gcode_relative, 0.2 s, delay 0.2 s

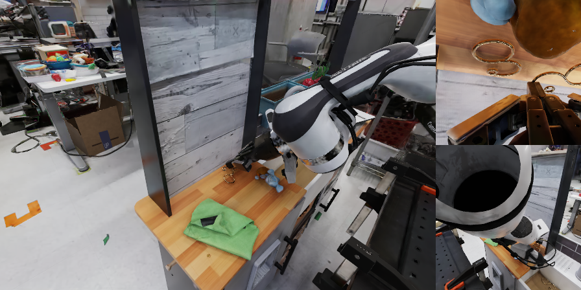R 703 -6 29, 64 35 -68, -46 89 2, 3. Camera 366 390 449, 59 -58 -56, -68 -73 4

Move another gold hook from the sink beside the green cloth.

G91 G1 X-0.7 Y-0.4 Z2.8 A0.0 B0.0 C0.0 S14.4
